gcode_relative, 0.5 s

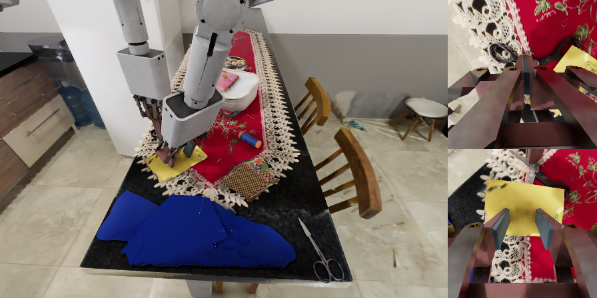R 435 96 24, 31 30 -90, 69 -72 0, 36. L 515 150 23, 0 -1 -100, -39 -92 1, 0. Base. Head 0 43. Camera 112 1 345, 74 0 -68, 0 -100 0

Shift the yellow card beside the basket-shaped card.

T1 G91 G1 X21.8 Y-15.4 Z-2.4 A0.5 B-0.1 C-1.2 S35.3
T2 G91 G1 X0.2 Y0.2 Z-0.5 A-0.4 B-0.1 C0.1 S0.0
